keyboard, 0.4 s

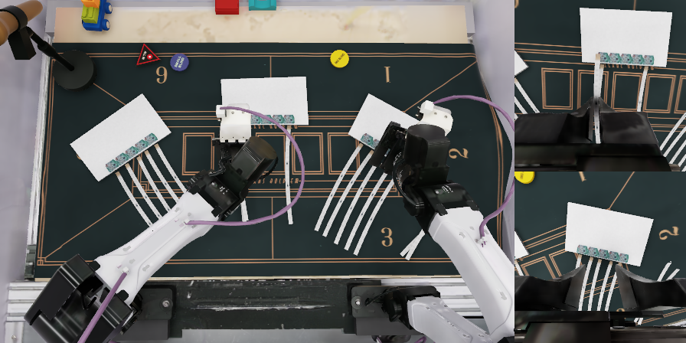R 321 739 136, 21 76 61, 94 2 -35, 65. L -38 752 140, -1 76 65, 100 -3 5, 8. Camera 813, 1 99 12, 100 -1 0

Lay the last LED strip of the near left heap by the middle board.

R> d42 s22 e4 l1 L> d29 f9 s6 e3 x8
